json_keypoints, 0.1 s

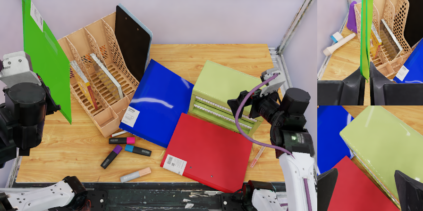R 284 -253 269, 86 42 -31, 40 -91 -12, 91. L 191 302 448, 94 23 -26, 25 -97 6, 5. Camera -167 7 972, 51 1 -86, 2 -100 -1
{"right": {"points": [181.7, -303.2, 306.1, 262.2, -202.9, 275.8, 306.5, -303.4, 262.5]}, "left": {"points": [78.2, 275.2, 479.2, 193.8, 290.5, 448.4, 187.7, 314.2, 446.9]}}

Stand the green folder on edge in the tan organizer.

{"right": {"points": [181.6, -303.2, 306.0, 262.1, -202.8, 275.8, 306.5, -303.3, 262.7]}, "left": {"points": [127.0, 241.6, 464.7, 237.2, 280.6, 435.8, 228.7, 298.7, 435.0]}}
